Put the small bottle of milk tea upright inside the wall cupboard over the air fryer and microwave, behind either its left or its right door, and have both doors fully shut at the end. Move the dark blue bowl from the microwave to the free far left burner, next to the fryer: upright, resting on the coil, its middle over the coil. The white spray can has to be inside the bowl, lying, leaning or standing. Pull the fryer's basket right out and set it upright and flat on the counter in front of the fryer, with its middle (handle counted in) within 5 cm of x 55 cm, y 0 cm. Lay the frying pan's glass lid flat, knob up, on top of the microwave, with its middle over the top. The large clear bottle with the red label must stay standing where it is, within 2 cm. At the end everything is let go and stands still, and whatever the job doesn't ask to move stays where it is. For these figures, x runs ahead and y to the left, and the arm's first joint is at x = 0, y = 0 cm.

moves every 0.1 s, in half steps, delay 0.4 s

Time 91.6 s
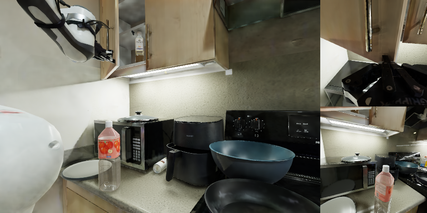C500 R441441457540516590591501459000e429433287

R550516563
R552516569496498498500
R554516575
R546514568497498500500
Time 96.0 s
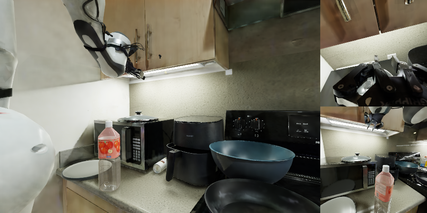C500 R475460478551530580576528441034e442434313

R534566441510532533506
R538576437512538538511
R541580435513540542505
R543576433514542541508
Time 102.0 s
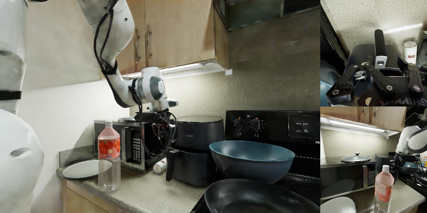C500 R509546427522595521432500574059e451435316

hold
hold
R511528512
R520550520
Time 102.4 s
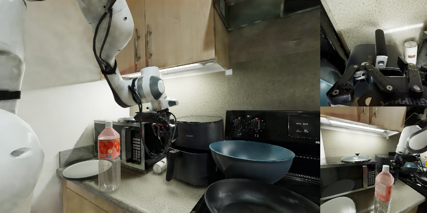C500 R509546427523595521432500573059e451435316

R521556524
R525560531
R526554536
R524544537
R523538536
R519530534
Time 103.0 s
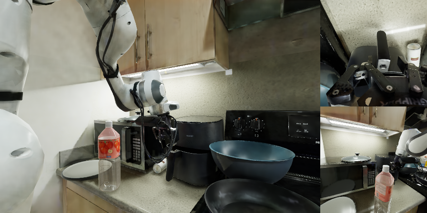C500 R510551426523595519432501574059e453436319

R518524532
R516520531
R515518529
R514520528
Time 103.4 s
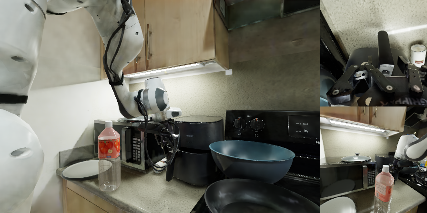C500 R513558428522596519432501574059e457438323

R514520528
R511516525
R510510523
R508506522
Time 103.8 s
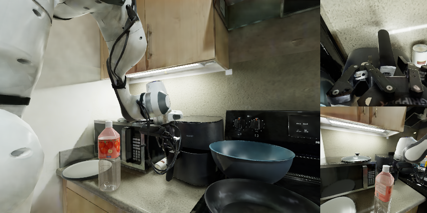C500 R514560430522596519432501574059e459439326

R508502522
R509502519
R507502518
R505504512503500500460
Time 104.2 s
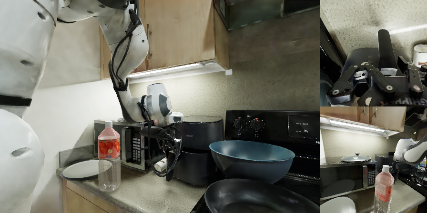C500 R515562430522596519432501574059e460440327

R502502506503500500460
R501502502500500500460
R499500498500500500460
R499498498500500500464
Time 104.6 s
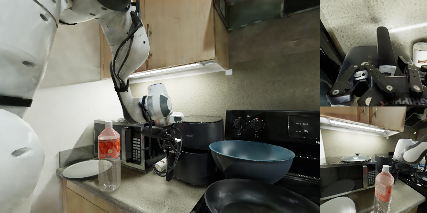C500 R515562433522595520432500574058e460441328

R499498498500500500466
R499498498500500500466
R499498498500500500466
hold
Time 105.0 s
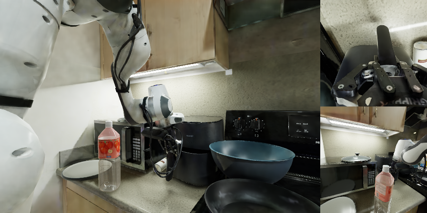C500 R516563433522595521432500573034e461441329

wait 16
R511498491500490500490
R521498484500482500490
R521498484500482500490
R527498485500478500490
R528498486501478502490
R529498488501478502490
R525498492501484502490
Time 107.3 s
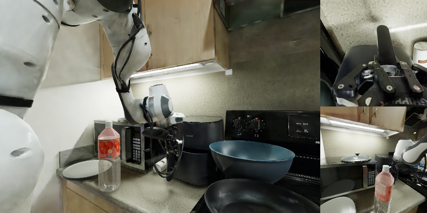C500 R517563433522595521430501571034e461441329

R521498497503486500490
R521498503503488500490
R522498507504486502490
R525498510504486502490
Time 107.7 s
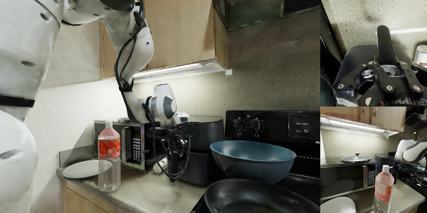C500 R520563431520595522424501565034e463441328

R525498513504488502490
R519498515504492502490
R516498518504494502490
R513498518504494502490
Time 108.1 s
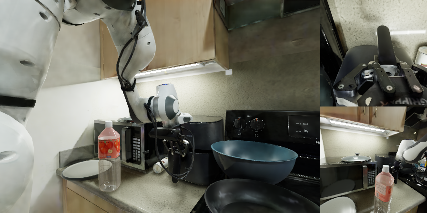C500 R522563430519596522421502561034e463441327

R513498518504494502490
R513498518504496502490
R511498519
R509498516
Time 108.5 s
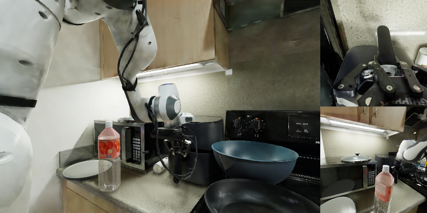C500 R523563429519596523420501560034e464441327

R506498513
R502498509
R500498503
hold
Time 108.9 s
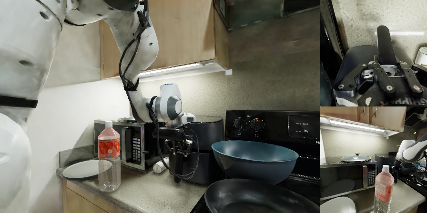C500 R524563430518596524419501558034e465442327

hold
R497498497
R497498497
R497498497
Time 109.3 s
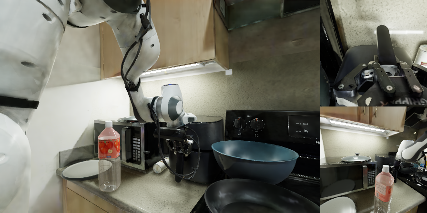C500 R525563432517595525419500558034e466442328

R497498497
R497498497
R497498497
hold
R503498503
R508498509
R512498514
R517498517
R520498520
R523500523
R524502521
R524502521
R522504516
R518504511
